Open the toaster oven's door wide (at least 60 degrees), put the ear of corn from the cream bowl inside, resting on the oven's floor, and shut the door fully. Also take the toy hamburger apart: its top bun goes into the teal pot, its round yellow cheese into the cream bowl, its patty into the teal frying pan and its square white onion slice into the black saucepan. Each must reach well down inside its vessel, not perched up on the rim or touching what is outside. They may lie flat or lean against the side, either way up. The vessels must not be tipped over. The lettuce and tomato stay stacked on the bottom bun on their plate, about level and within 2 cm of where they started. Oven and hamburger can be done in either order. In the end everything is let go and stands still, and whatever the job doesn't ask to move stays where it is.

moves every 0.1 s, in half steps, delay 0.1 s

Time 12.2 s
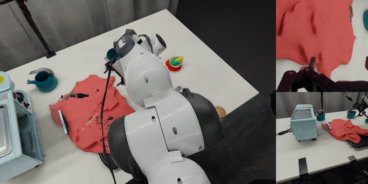C559 R469691386433574500436442550088e514587280

R726504637462588498500e557570552
R724502623464586500500e559570548
R720500607466584502500e559570544
R712498592468580502500e560570540
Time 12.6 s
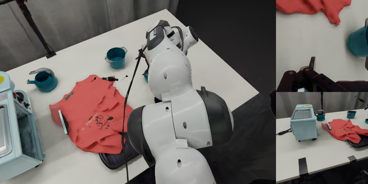C559 R507690405440578516465457583088e523593286

R701498577470576502500e560568536
R686496564474572502500e558566530
R667496553476566502500e556562526
R648498542480560505500e553560521
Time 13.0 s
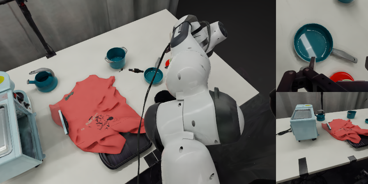C559 R541688414450582526502470595088e532600290

R628498534482552505500e549556519
R608500527484544505500e545552517
R587502524488536505500e539548515
R561504520490528505500e531542510
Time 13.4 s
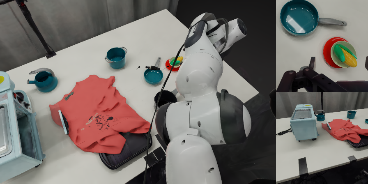C559 R561687417457585531526479594088e538604291

R535506518494518504500e521534509
R511506517498510504500e514526507
R497506516500504504500
R493506514
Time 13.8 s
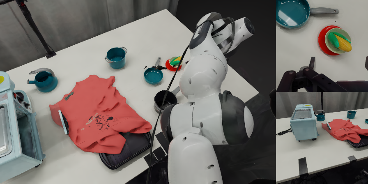C559 R570686418461586532537483591088e541607292

R493504512
R495504512
R495504510
R497504508
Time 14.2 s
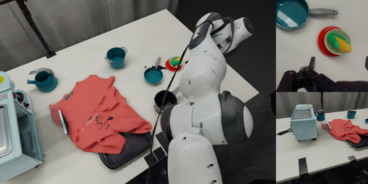C559 R570686419460586533538483591088e541608292

R500504506
hold
hold
hold
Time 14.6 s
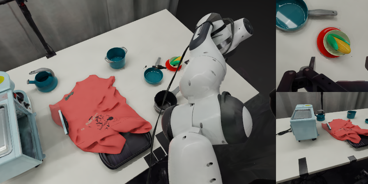C559 R569687419459585533538483591088e542609293

hold
hold
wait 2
R493526510499510510500
R489552519499518518500
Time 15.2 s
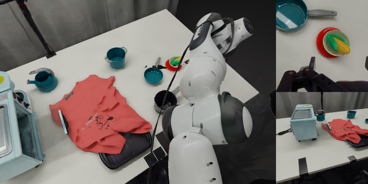C559 R569687420459585533538483591088e543610293

R486576529500524526495
R486590537502528530495
R487580541503522522494
R485566541503516514500
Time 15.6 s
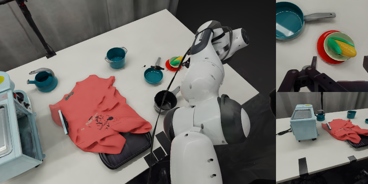C559 R567697422452580536549491586083e545616294

R481546541504510506500
R477534541506508502500
R484520535506506500500
R492510528506504500500
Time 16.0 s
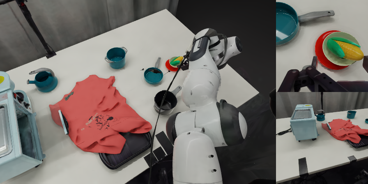C559 R564705425450578538553494584082e548624295

R501502520504504500500
R507498516504504500500
R507498514504504500460
R505500512504504500460
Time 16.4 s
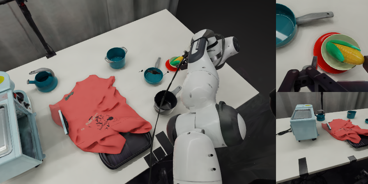C559 R563706427450578538554493584080e549627295

R503502510504502498460
R502502506502502498460
R500502502502500498460
R500502500500500498467
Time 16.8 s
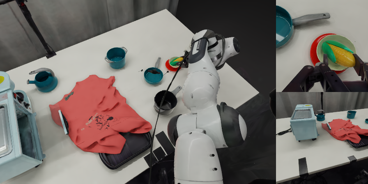C559 R563706428450577540555492583043e550628294

R500502498500500498477
R500502496500498498484
R500502496498498498485
R500502496498498498485
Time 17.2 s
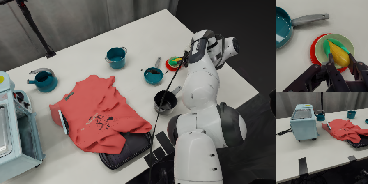C559 R563706429450577541555491583030e549628294

R500502496498498498485
R500502496
R500502496
R500502496
R500502496
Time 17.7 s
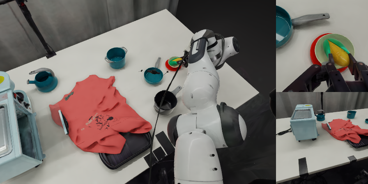C559 R563706428451577540555491583030e549628294

R500482496
R500464496
R500424496
R498386496
R496356494
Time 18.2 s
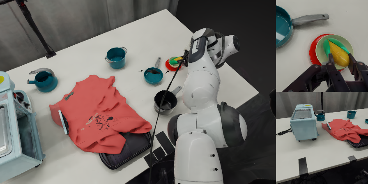C559 R564702429452578540554490584030e549626294

R497342490
R495382486496502506490
R495428484496504506490
R495470482496504506490
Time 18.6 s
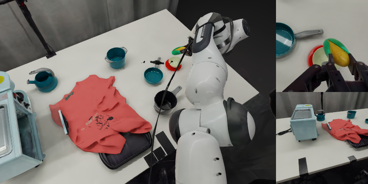C559 R564683430451577541553489584030e549618294

R495494484496502504490
R493496486
R493490488
R495484490
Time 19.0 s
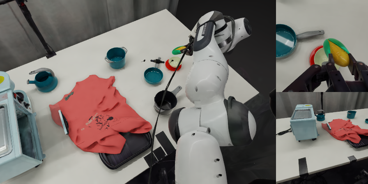C559 R564683429451577540554491584030e548616293

R496482494
R498486496
R498492500
hold
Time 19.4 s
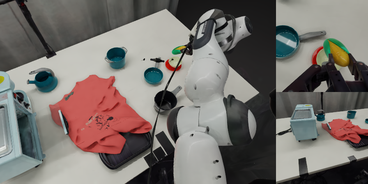C559 R564681428451578540554492584030e547613293

R498504504
R498504504
R500504504
R500502504
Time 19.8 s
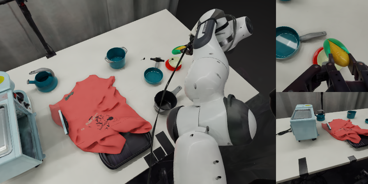C559 R563681428450577540555492583029e546613293

R502502504
R502504504
R502504502
R502504502
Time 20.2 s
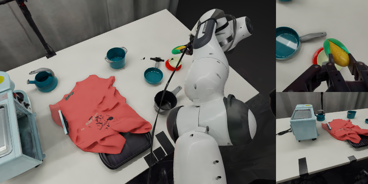C559 R563680428450577540555492583029e546613293

R502504502
R484504503500498500490e494502502
R436502502502494506490e474492500
R360500497503484512490e442476500
R271498483505474520490e404458494
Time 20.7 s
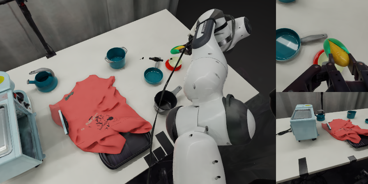C559 R559681428448576540553492584029e544613293

R186496455504464528490e371434482
R252490454503472522490e395436481
R215486417500468528490e382420464
R176482375500462534490e371404445
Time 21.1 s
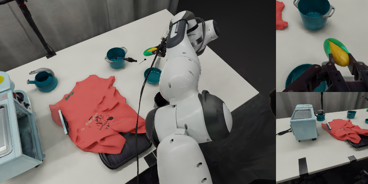C559 R519683426435569531539495592029e529609292

R251482387500472530490e403416452
R202486338498466532490e388404431
R304486373499478522490e427422445
R250486315496470528490e415410424
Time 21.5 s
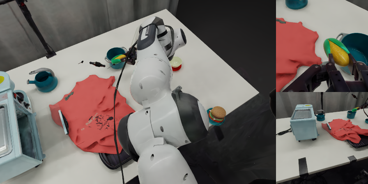C559 R475682410421559518521499598029e513602287

R329484357497478520490e444426440
R273484291494470526490e429416417
R342484339495480520490e454430435
R300484274492472524490e445420414
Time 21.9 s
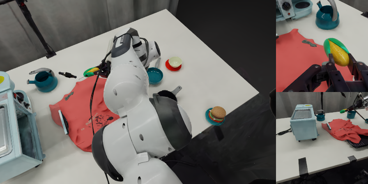C559 R442683388414550504506502600029e501595278

R367484329493480516490e466436434
R340484273491474519490e461426415
R337484235491470519490e464424405
R380482288493476516490e479434424
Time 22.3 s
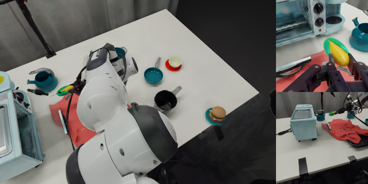C559 R419683364410543492494505600029e493589270

R394484281493478512490e483436421
R424480309493482510490e494442431
R450480346493486510490e502448446
R477480398496492506490e508460464
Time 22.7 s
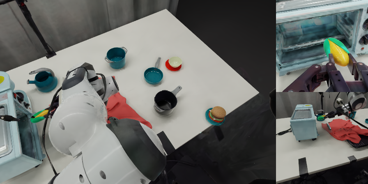C559 R396684329410535476477508597029e486583258

R497480448
R507480478
R509482489
R507484490
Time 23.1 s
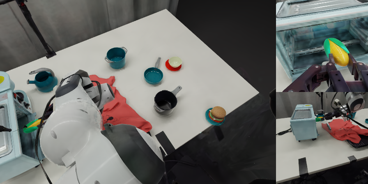C559 R394683320410534473475508596029e486580255

R505484490
R505486490
R503490492
R500496494
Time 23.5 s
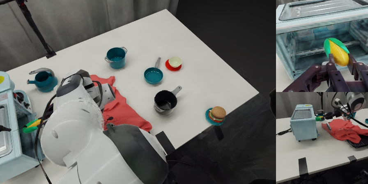C559 R395682320409533474475508596029e487579254

hold
R500504500
R500506502
R500506502
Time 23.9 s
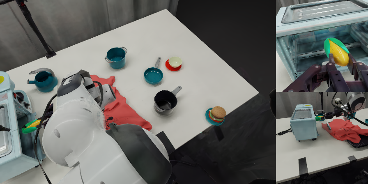C559 R395681319409532474475509597029e488578254

R500504502
hold
hold
hold
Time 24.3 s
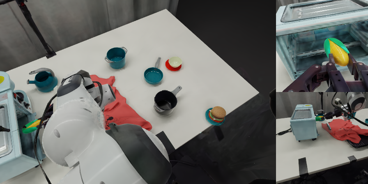C559 R395681319409533474475509597029e488578254

hold
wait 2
R470508502504494500490
R442516500508488501490
R416528499512482499490
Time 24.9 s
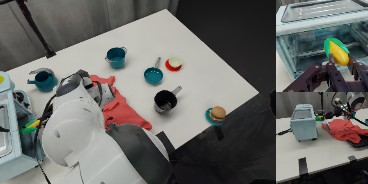C559 R394680319410533473474508596029e487578254

R428534499510486499490
R424548497508486497490
R420556493508488497490
R409560488508488497490
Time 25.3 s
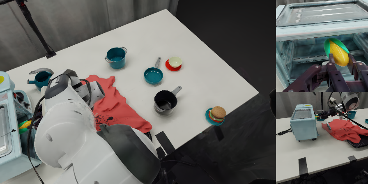C559 R384681318411534469468503595028e484583255

R427552489506490496490
R425554485502494498490
R423556481
R413560476
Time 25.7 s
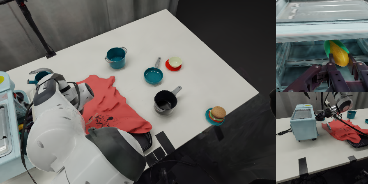C559 R374686315413536466463499593028e479589256

R429550483
R429550481
R431548483
R435544486
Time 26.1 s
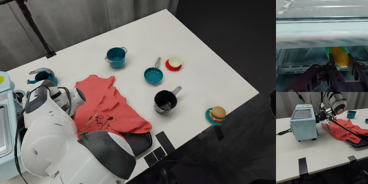C559 R365691312414536465462498593028e475595256

R437544486
R453538489
R466530494
R478524499
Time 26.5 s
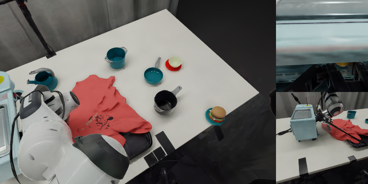C559 R359695310414536465462498593028e473599255

R482520501
R484518499496504500524
R488518497496502498524
R492516497498500498523
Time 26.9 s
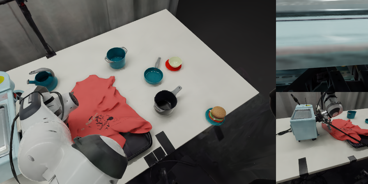C559 R357696310413536466463499593033e472601255

R496510500500500498514
hold
hold
R504496500
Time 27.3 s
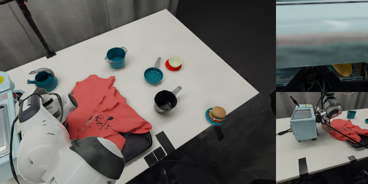C559 R356698309413536466464500593052e471603255

R504496500
R504496498
R502496496
R502496496
R502498496
R512488501
R522480505
R545468513
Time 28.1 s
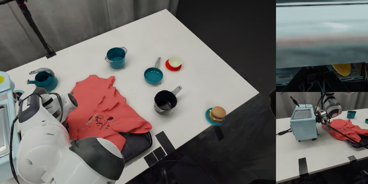C559 R356698310413537466464500593052e471603255

R567456518
R587446520
R595444516
R592446510
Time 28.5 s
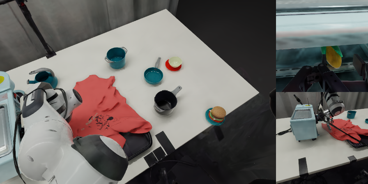C559 R362694315413537468465500594052e473599255

R570460499
R576452497500494502500
R588442502500492502500
R576450497502492502500
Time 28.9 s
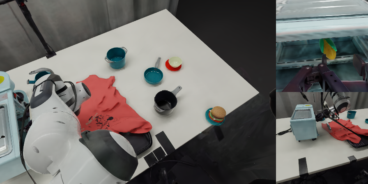C559 R372688319413537468466501594052e477593256

R557460494502494502500
R535476484502494502500
R522490475502494502500
R516496475502492502500
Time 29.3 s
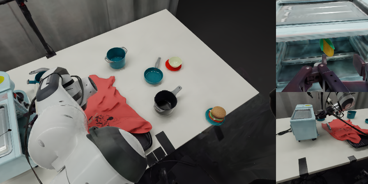C559 R378683322413537468466501594052e480588256

R514496475502492502500
R511494481502494502500
R507492488
R504492496
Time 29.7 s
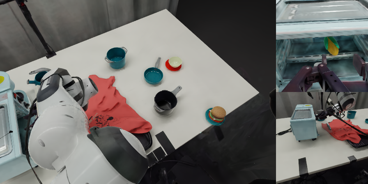C559 R380683319413537466463500593052e481587256

R502494500
R502498504
R502502506
R500504504
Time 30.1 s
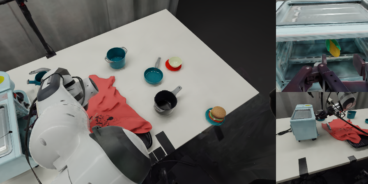C559 R380682319413536466463500593052e481586256

R498504502
R498504502
R498504502
R498504502
R498504502
R498502502
R498504502
R528512500502498494489
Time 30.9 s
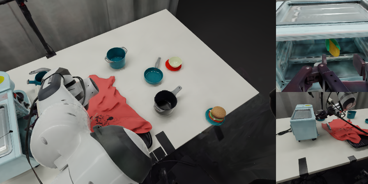C559 R380682319413536466463500593052e482586256

R556520498505498488489
R582526495507498484493
R570514497505498488500
R575508493507498488490
